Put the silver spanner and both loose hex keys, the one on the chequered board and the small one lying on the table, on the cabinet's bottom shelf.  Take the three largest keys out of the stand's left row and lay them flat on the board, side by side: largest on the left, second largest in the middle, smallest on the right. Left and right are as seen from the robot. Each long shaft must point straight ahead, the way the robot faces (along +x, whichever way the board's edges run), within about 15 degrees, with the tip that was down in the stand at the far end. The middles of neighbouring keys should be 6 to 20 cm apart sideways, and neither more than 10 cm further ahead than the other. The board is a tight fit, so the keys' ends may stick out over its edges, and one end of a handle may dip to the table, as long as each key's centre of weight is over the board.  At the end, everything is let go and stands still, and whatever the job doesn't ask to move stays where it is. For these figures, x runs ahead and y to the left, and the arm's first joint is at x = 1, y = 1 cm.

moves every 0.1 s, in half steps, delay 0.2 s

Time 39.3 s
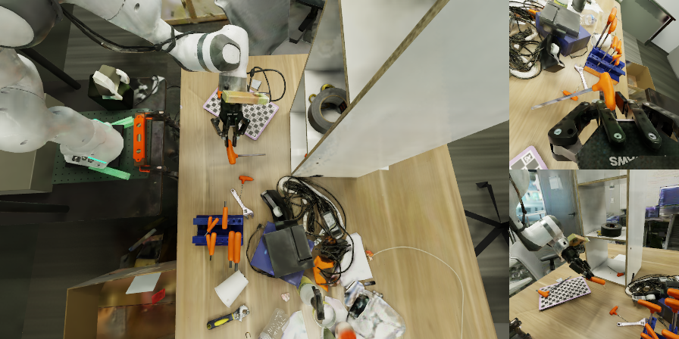C578 R479686315494559420408466482021e408561335

R485554664517540440490
R485550667515540440490
R484546668511538438490
R486542669508538436490
R488550652506532447490
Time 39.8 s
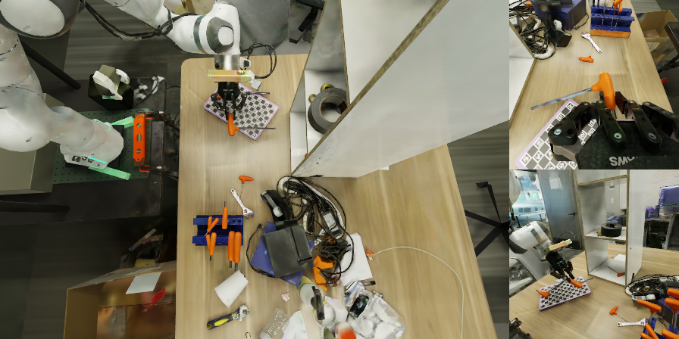C578 R478698344502570429400500498021e409565343

R490560634504528457490
R495560592501520472490
R501554558499516483490
R503532525497512491490
R505508508497508493490
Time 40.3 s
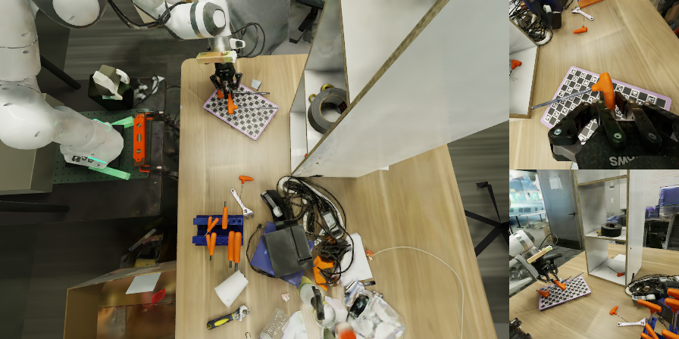C578 R475711371511573432404527513021e410574356

R503490499496506495490
R501480498496506495490
R499476494496506495490
R497478493496506495490
R494478491496504495490
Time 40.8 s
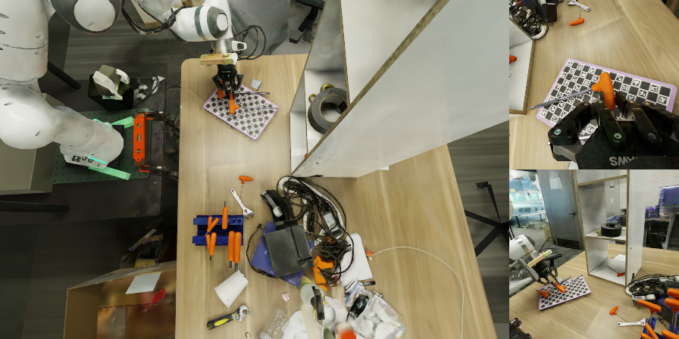C578 R476716374511573433405528515021e412580358

R493480493495504497490
R491480496
R491484496
R495490497
R496496495
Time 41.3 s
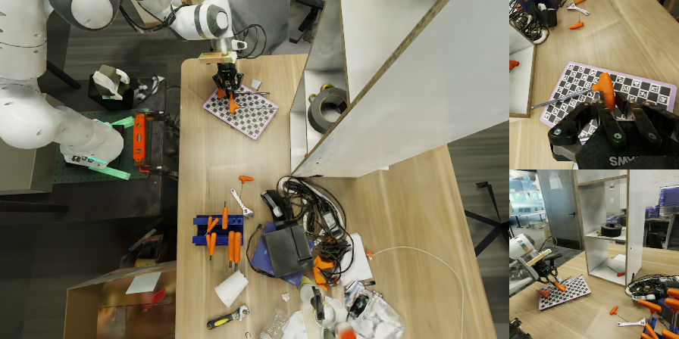C578 R476714374511572431406530517021e412579359

R497500493
R497502493
R498502496
hold
hold
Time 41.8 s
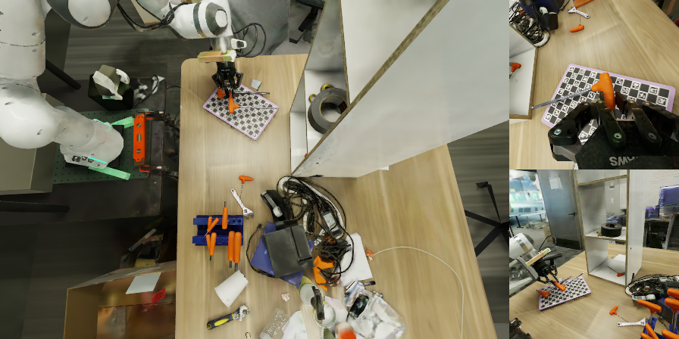C578 R476713373511571430406530517021e411579359

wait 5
R499526502502498497490
R497550501503498492490
R499562502503496492490
R504566500501496491490
R510560499500496493490
R515550503499496494490
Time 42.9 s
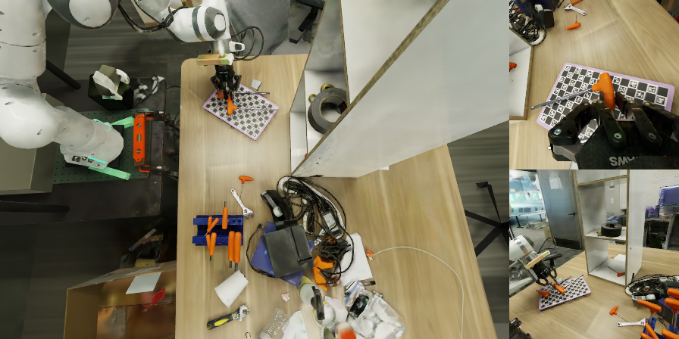C578 R473718373511572432407532518021e411580360

R517536504499496494490
R520524506499494494490
R522518510499494494490
R522514510499494494490
R521514509499496494490
